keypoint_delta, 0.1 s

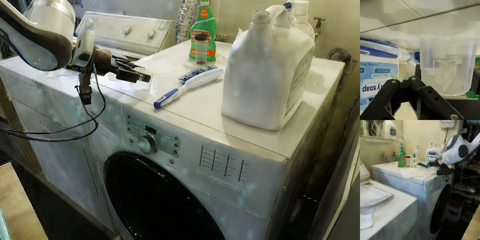R -115 295 705, 84 44 31, -35 0 94, 63. Camera 347, -2 55 84, 100 3 0

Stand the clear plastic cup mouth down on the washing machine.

R486511491497501502500502494
